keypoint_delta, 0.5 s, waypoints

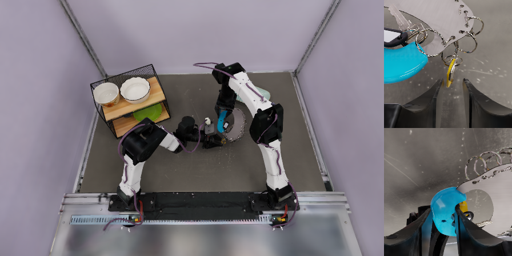R 119 839 535, 0 100 -2, 95 -1 -32, 29. L 107 904 432, 98 17 -3, -3 0 -100, 25. Camera 960, -3 87 49, 100 3 0

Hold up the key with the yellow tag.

R500500500527500491473500509 L513504500501502505500503496
